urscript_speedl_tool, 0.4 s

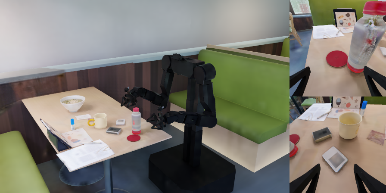R -154 764 1882, -55 50 -67, -74 8 67, 62. L 39 788 1613, -93 22 -29, -30 -3 95, 99. Base. Camera 879, 0 34 94, 100 0 0

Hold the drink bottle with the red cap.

speedl(in_tool([0.105, -0.088, 0.017, 0.33, -0.53, -0.25]), a=5) # right
rq_move(92) # right
speedl(in_tool([-0.026, 0.103, -0.010, -0.47, 0.25, 0.16]), a=5) # left
rq_move(1) # left
set_base([0.000, 0.000, 0.000])
